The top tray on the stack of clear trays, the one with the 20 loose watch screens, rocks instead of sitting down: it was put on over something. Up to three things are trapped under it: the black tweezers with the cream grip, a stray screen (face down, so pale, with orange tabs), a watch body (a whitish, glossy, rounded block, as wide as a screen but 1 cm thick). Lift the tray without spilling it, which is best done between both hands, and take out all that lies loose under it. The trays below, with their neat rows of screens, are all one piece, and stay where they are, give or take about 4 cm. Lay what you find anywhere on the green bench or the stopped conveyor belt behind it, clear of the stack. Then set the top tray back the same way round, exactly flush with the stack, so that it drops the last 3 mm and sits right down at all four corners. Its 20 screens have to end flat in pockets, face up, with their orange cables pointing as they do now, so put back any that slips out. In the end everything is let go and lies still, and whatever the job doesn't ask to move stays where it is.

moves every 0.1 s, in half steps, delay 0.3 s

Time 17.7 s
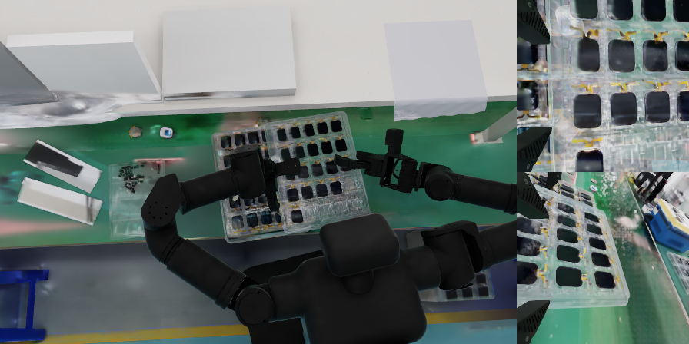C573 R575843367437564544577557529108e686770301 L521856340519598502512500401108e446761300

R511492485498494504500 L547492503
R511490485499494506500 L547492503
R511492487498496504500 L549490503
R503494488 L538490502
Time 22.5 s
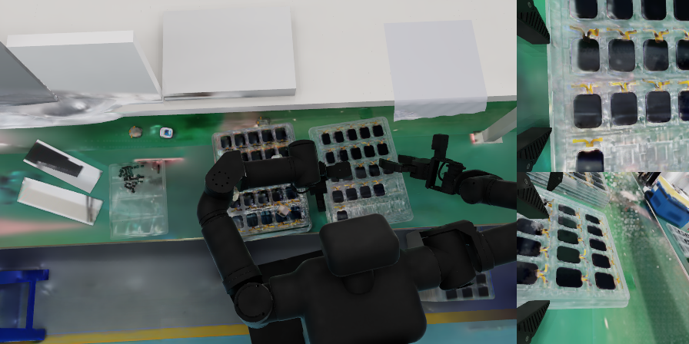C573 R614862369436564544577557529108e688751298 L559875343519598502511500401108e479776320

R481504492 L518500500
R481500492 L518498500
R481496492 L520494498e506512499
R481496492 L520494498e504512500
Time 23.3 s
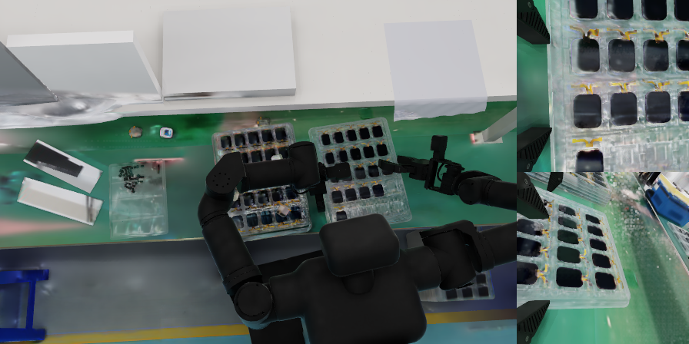C573 R614864369436564544577557529108e688754298 L560877344519598503511501401108e479779319

R479494490 L518490500
R479494490 L518492500
R479494490 L518492500
R479494490 L516490500
R479494490 L518490500
R479494490 L518492500
R479494490 L518492500
R479498490 L518494500
R479502490 L518498500
R479504490 L518500498
R479500490 L518498498
R479498490 L518496496
R479498490 L518496496
R479498488 L518496496
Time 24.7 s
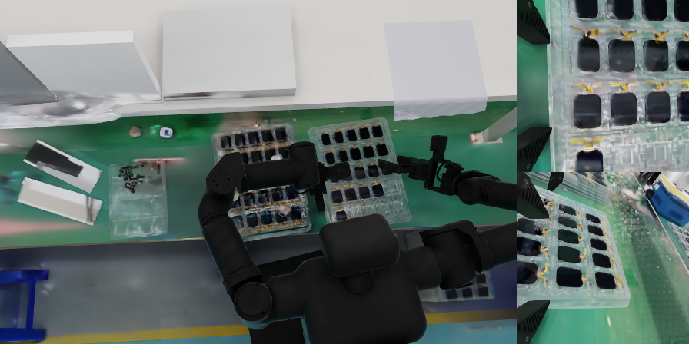C573 R614864369436563544577557529108e688754298 L560878344519598503511501401108e479779319

R479498488 L518496496
R479498488 L518496496
R479498488 L518496496
R479498488 L518496496
R479498488 L518496496
R479498488 L518496496
R479498488 L518496496
R479498488 L518496496
R479498488 L518496496
R491498493 L508496497
R502496498 L498496498
R506496501 L494496499
R506492501 L496484498
R506486503 L496474500
R504482502 L498468504
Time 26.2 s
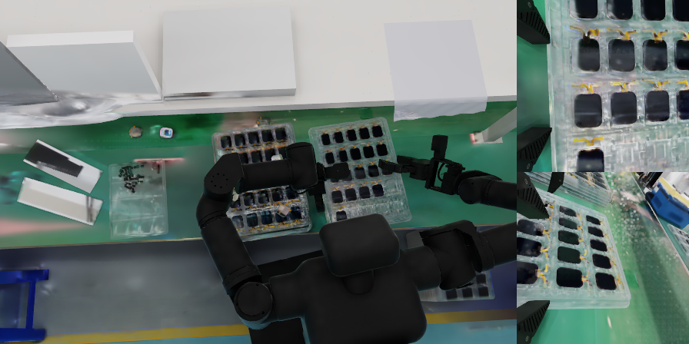C573 R614864369434562542575559530108e688754298 L560877344521598503510501400108e478778319

R500482498 L498470504
R500482498 L498470502
R502482498 L498468502
R502482500 L498468504
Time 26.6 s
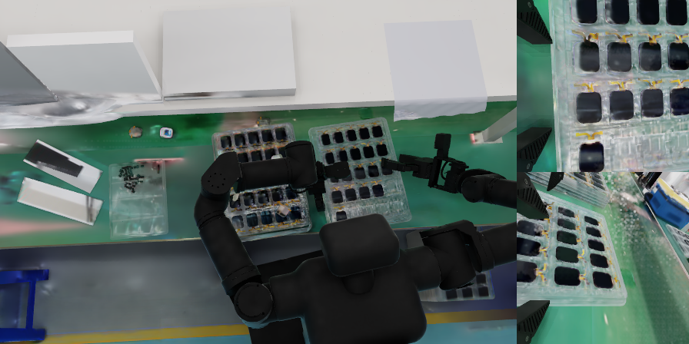C573 R616861370435562543575559530108e688751298 L559872343521598502510500400108e477776319

R502484500 L500468504
R500488498 L500478502
R498494496 L498490504
R496498496
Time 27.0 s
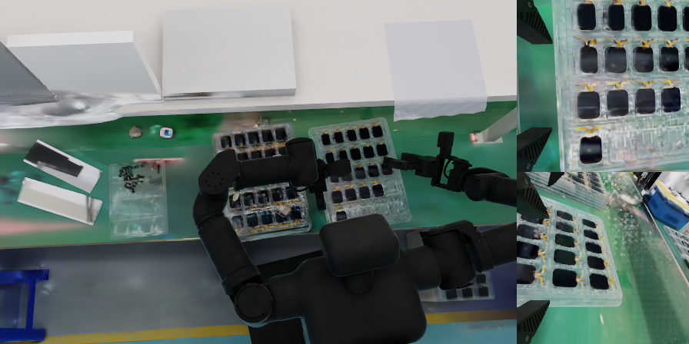C573 R617858370435562543575559530108e688748297 L559866343521598502510500400108e476773319

R496500496
R496498498
R496498498
hold
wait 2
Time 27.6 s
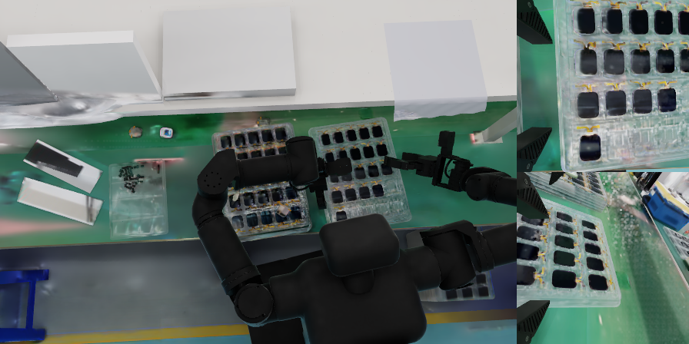C573 R617857370434562543575559530108e687747297 L559865344521598503510501400108e475772319

L498498502e498500500
L489492511500498496500e485500493
L474482525499496492500e464500486
L457474534499494490500e449498477
L446466540499494488500e436498468
L430458541499494488500e427496457
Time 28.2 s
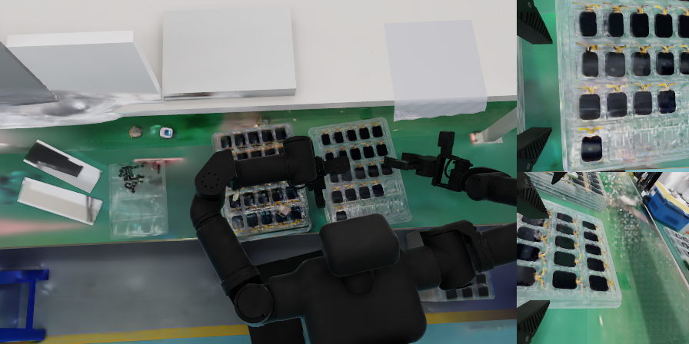C573 R616857369434562542575559530108e687747297 L556863346523597503511500401108e471772317

L414450541501494488500e420496448
L397446535503496490500e417494436
L382446524503498494500e418492426
L370446511e424492421
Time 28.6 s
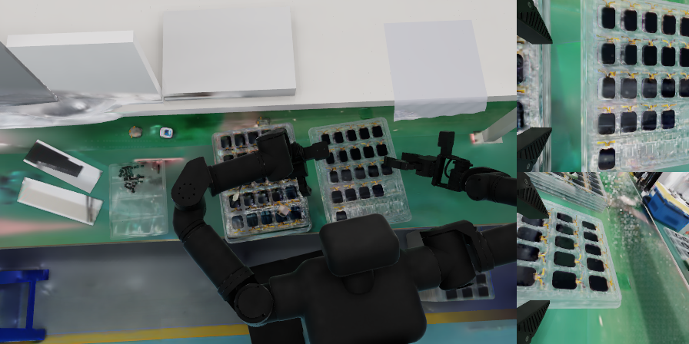C573 R616857369434562542575559530108e687747297 L542854355532595503515499401108e457771308

L363446500502500502500e429490415
L360450486503500506500e437490412
L365454474501500510500e447490415
L374458465499498512500e458490420
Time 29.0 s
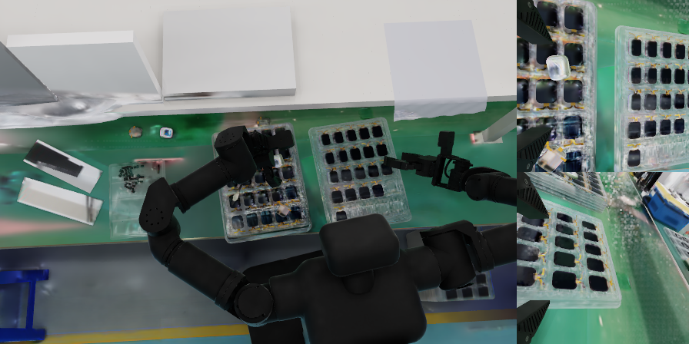C573 R616857369434562542575559530108e687747297 L514843358533594505515500401108e442769293

L389464461497498512500e468492427
L408472463497498510500e476492440
L433480471497498508500e483494455
L460488482e491496475
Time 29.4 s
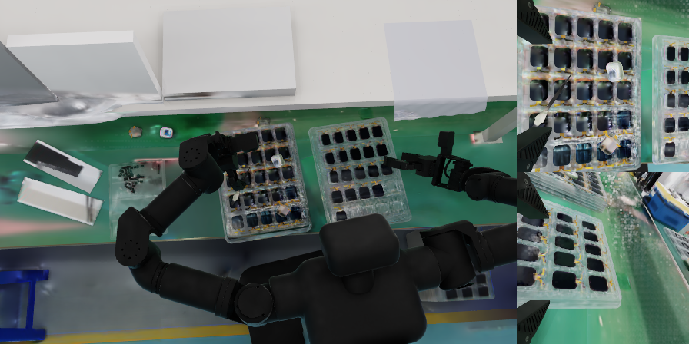C573 R616857369434562542575559530108e687747297 L487834351524597505515501401108e432767277

L487494493e497500490
hold
hold
hold
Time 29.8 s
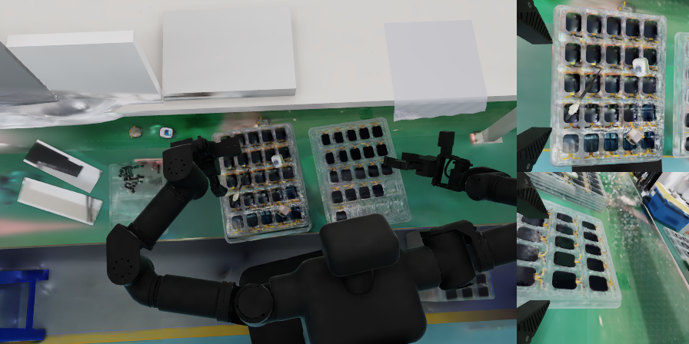C573 R616857369434562542575559530108e687747297 L477831347521598503516500401108e430766270

hold
L502502504502504502500e500500502
L506504519511512507500e503498510
L514506541519522512500e506494519
L526504558528532517500e509488529
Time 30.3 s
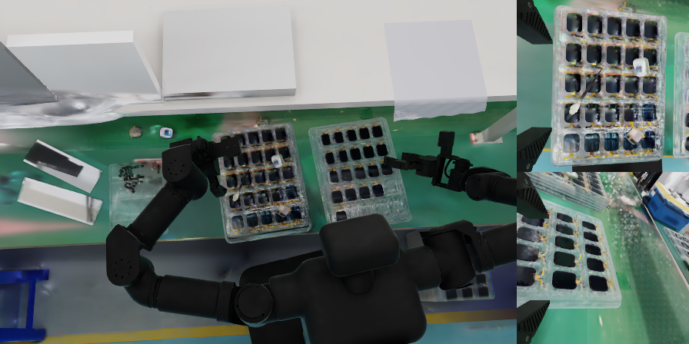C573 R616857369434562542575559530108e687747297 L477831347520598504515501401108e430766270

L535502569534542523500e512482535
L550498573539552526500e514476539
L566496572541562526500e516468543
L581496562541570528500e518460542
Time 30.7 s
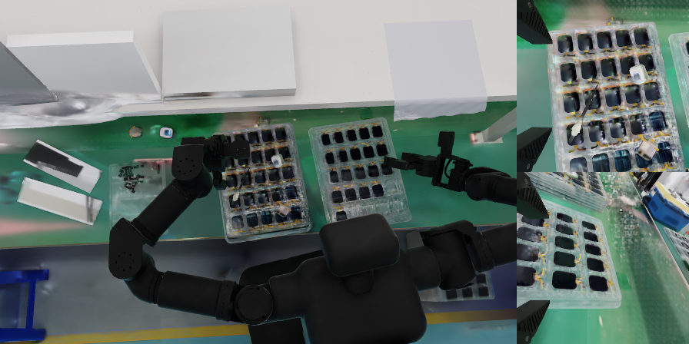C573 R616857369434562542575559530108e687747297 L481832359511597521492522403108e431764275

L587500543539576530500e522454542
L590508517533582531500e524446538
L581520490525584530500e525440532
L562536462517584530500e527436525
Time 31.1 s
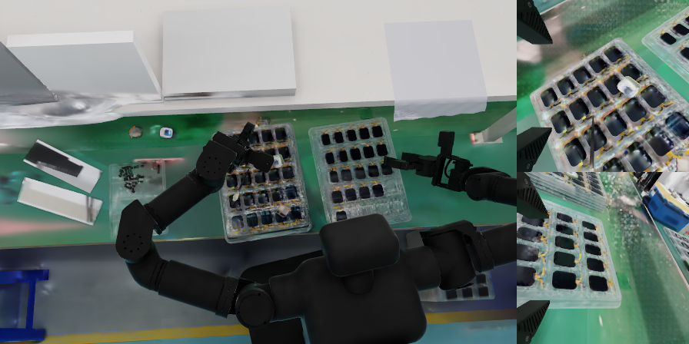C573 R616857369434562542575559530108e687747297 L498831373509588547441543432108e435756283

L532550438507580533500e528432519
L498560418498574536500e529432513
L465560409490566535500e529432505
L434556404483556534500e526436499
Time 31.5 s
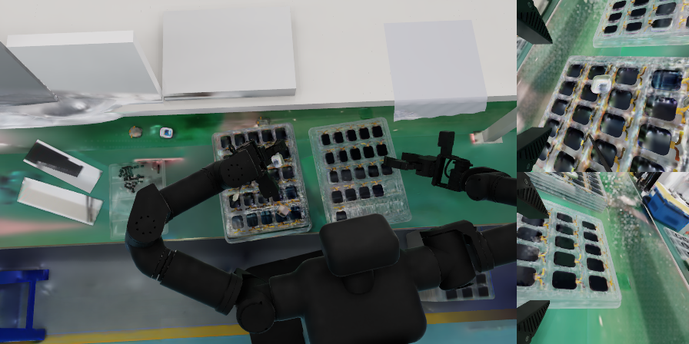C573 R616857369434562542575559530108e687747297 L512837367522584550406532488108e440744289

L412546408481546532500e523440494
L405534415481536530500e521448492
L411520431483526526500e519458492
L428510447486516520500e515470492
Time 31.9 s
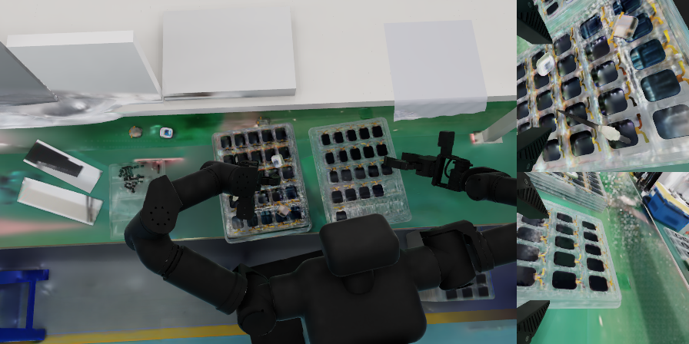C573 R616857369434562542575559530108e687747297 L502849347519593531405510529108e446732290

L455504470491508511500e510482495
L483500488496504504500e504492500
L494498501
L498500502
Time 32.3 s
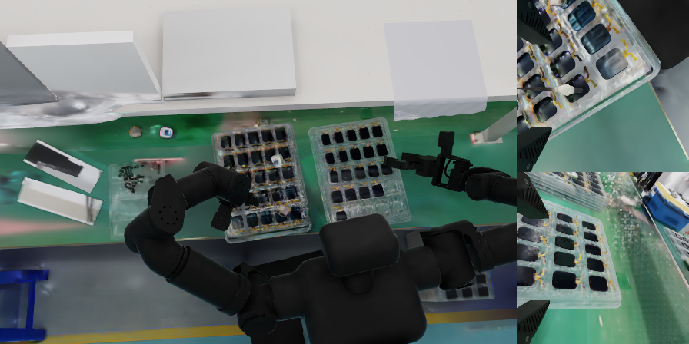C573 R616857369434562542575559530108e687747297 L487852335510598519409501541108e448726288

hold
hold
L498510500500500500460
L498520500500500500460
L500524498498498500460
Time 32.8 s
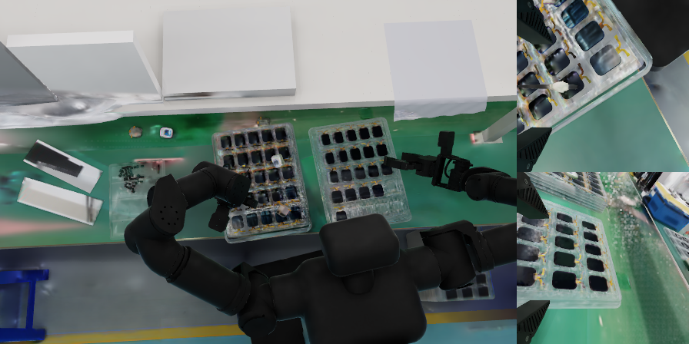C573 R616857369434562542575559530108e687747297 L487852335509598519409500542108e449725288

L500522498500498500460
L498520500500500500467
L500512498498500500478
L500504498500500500488
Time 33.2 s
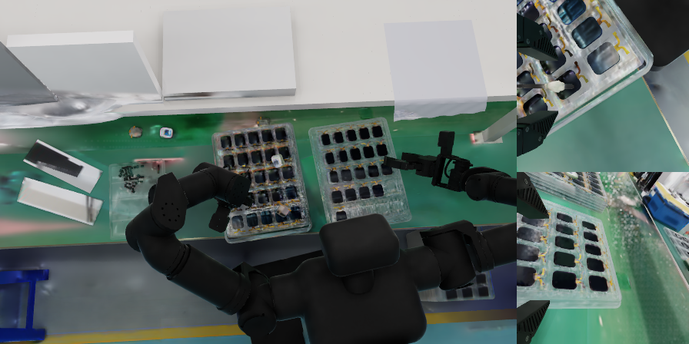C573 R616857369434562542575559530108e687747297 L487856336509598519409500542063e449727290

L500500500500500500463
L500500500500500500466
L500500500500500500475
L500500500500500500492
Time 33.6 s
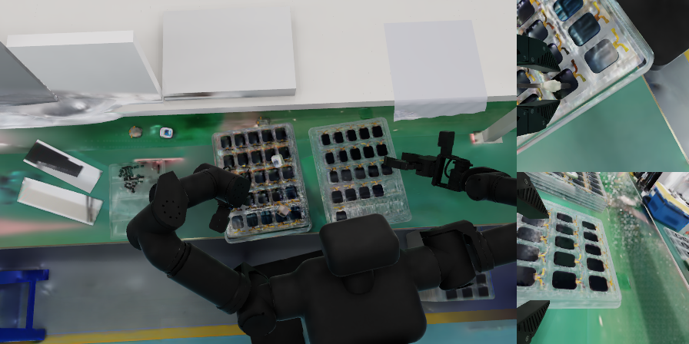C573 R616857369434562542575559530108e687747297 L487857335509598519409500542033e449728291

L500500500500500500492
L500500500500500500492
L500488500
L500476500
L500470502
L502470502
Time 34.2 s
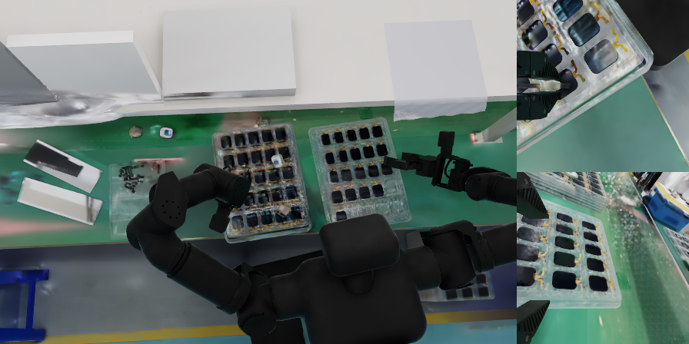C573 R616857369434562542575559530108e687747297 L486857335508598519409500542016e449727290

L502470502
L502476502
L500488502
hold
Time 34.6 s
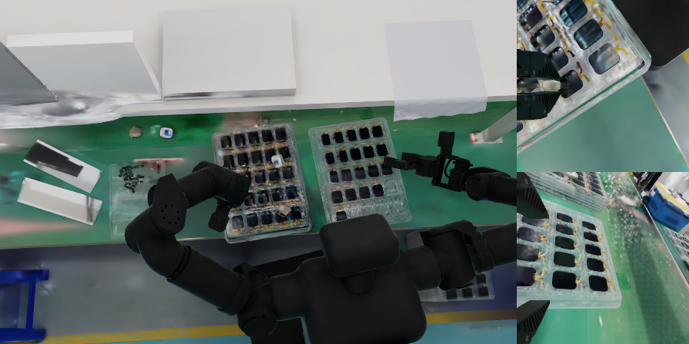C573 R616857369434562542575559530108e687747297 L486851335508598519409500542016e449724288

hold
hold
L489502515502486498490e489510495
L454510547508452495490e466538485
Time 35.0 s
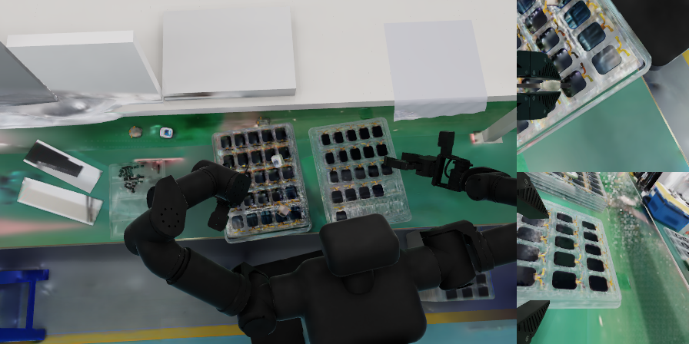C573 R616857369434562542575559530108e687747297 L486850336508598519409500542016e447725286

L402522566510414497490e443568472
L360538544502396498490e436584460
L354546507492402499490e445580457
L394536487490432501490e467554469
L457516492496472500490e487522487
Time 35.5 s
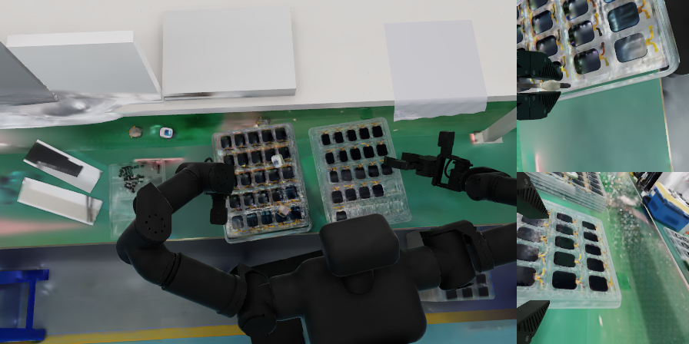C573 R616857369434562542575559530108e687747297 L468853345498597525401501489016e441733282

L494504501
hold
hold
hold
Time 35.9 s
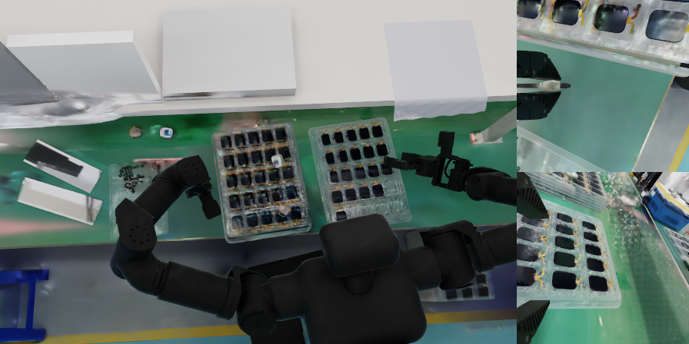C573 R616857369434562542575559530108e687747297 L455858343491598519408500460016e435742277

hold
L500512500
L500524500
L498530498
L498530498
L500530500
L500530500
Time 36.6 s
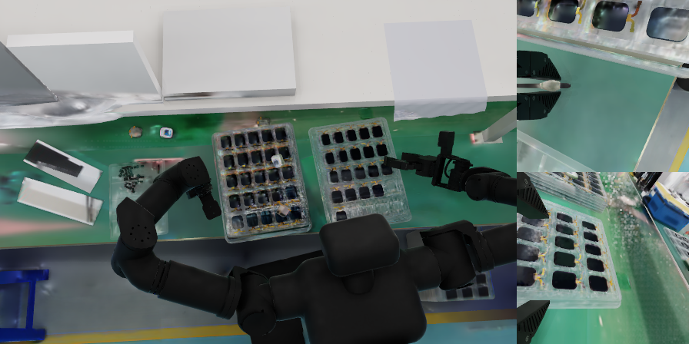C573 R616857369434562542575559530108e687747297 L455862343492598519408500460016e435743279

L500528500
L498528498
L500518500
L500506500500502500514
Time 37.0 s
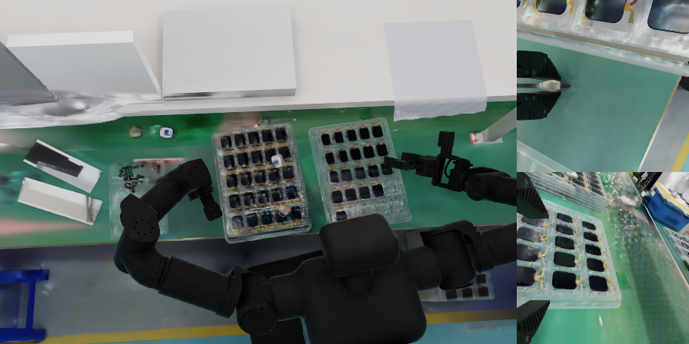C573 R616857369434562542575559530108e687747297 L455868343492598519408500460016e436746281

L500500502500502500512
L498500500500500500510
hold
hold
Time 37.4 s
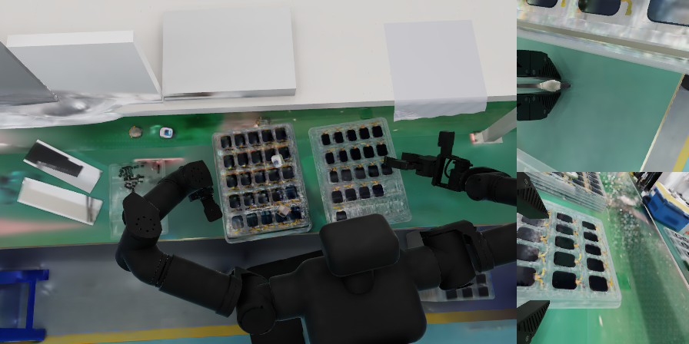C573 R616857369434562542575559530108e687747297 L455870343492598519408500460024e436747282

hold
hold
L500488500500500500534
L500476500500500500534
L500470500500500500526
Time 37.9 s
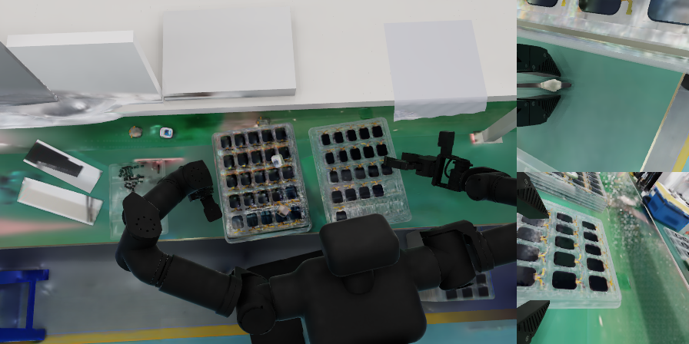C573 R616857369434562542575559530108e687747297 L455870343492598519408500460027e436746282

L500470500500500500510
L500470500
L498470500
L498470500
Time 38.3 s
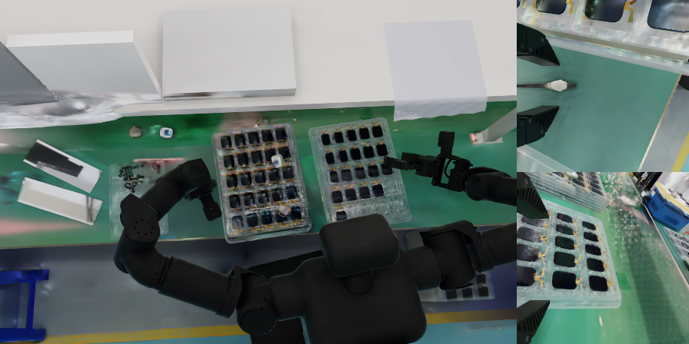C573 R616857369434562542575559530108e687747297 L455865344492598519408500461060e435744280

L500470500
L500480498
L500494498
hold
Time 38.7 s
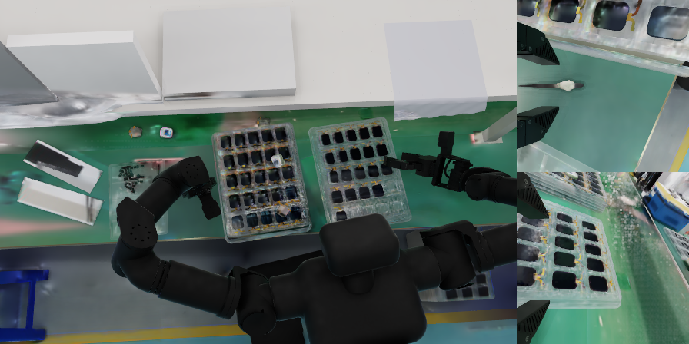C573 R616857369434562542575559530108e687747297 L455858344492598519408500460061e435742278

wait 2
L518496502500508502500e505496510
L570488513500528504500e520486534
L639480518500554504500e541476566
L697480502500576504500e561472586
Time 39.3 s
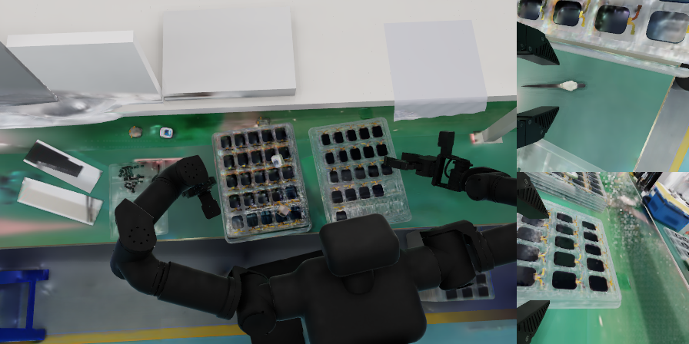C573 R616857369434562542575559530108e687747297 L456857343492598519408500462061e437741280

L732486468498590502500e576476597
L738492432496592498500e586486594
L714496406495586494500e585494582
L667498403495570494500e573500563
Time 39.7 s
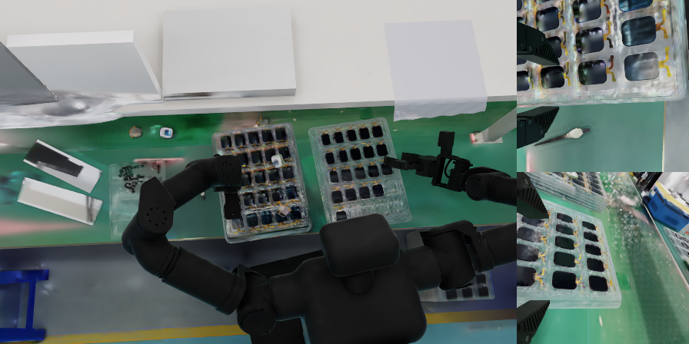C573 R616857369434562542575559530108e687747297 L492853344499597522401496511061e447737293

L601500429498544496500e546504540
L541500470498518498500e520504516
L509500493
hold
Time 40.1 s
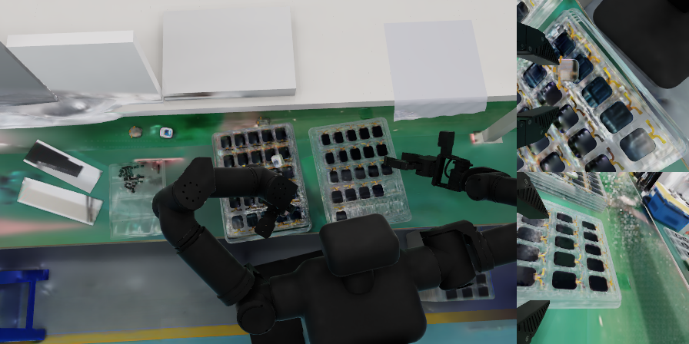C573 R616857369434562542575559530108e687747297 L526853327512598517418500557061e460735306

hold
hold
L502510500500500500493
L500520500500500500493
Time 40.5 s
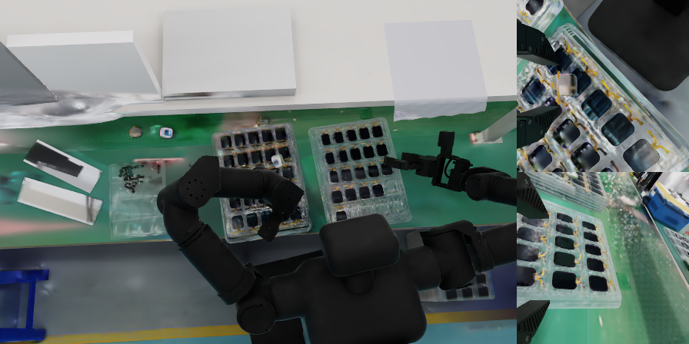C573 R616857369434562542575559530108e687747297 L527853326512598517419500558061e462736308

L498524498500500500494
L498522498
L500520498
L500512498
L500504498
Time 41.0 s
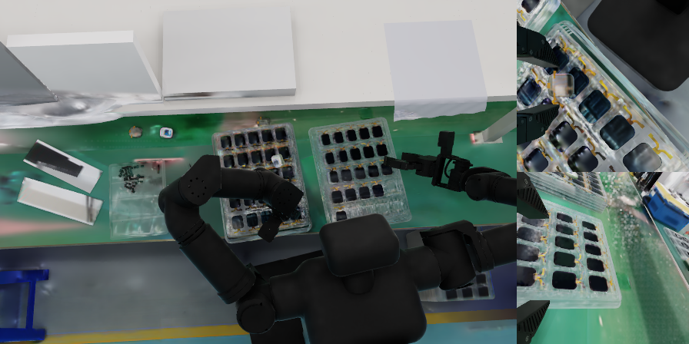C573 R616857369434562542575559530108e687747297 L528857326512598517419500558055e462738309

L498502500500500500470
L500502500500500500470
L500500500500500500478
L500500498500500500490
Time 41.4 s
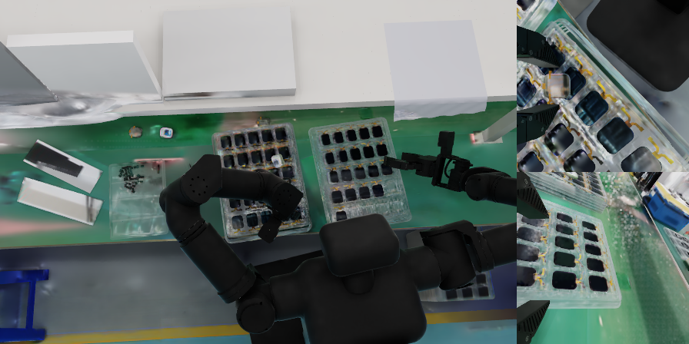C573 R616857369434562542575559530108e687747297 L528858326512598517419500558047e462740309

L500500498500500500490
L500500498500500500490
L500488500
L500476500
L500468502
L500468502
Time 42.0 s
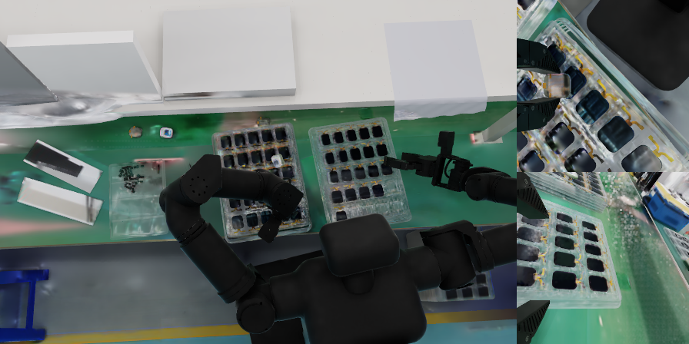C573 R616857369434562542575559530108e687747297 L527857325512598516419500558035e462739309

L500468502
L500476504
L500488504
hold
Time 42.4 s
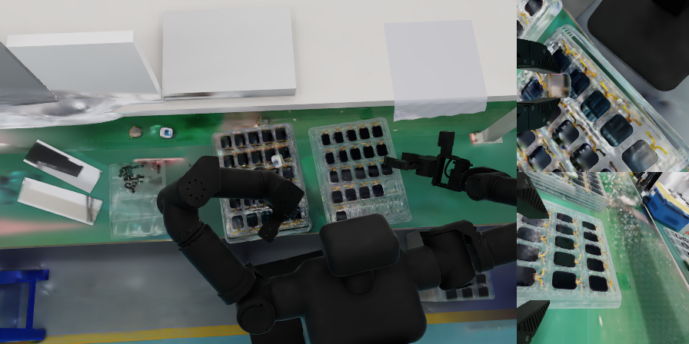C573 R616857369434562542575559530108e687747297 L527851325512598516419500558035e461735307

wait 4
L485500510500494500490e491500493
L445502534502476502490e472498477
L392504561506454503490e447496455
L341506574509434505490e429498433
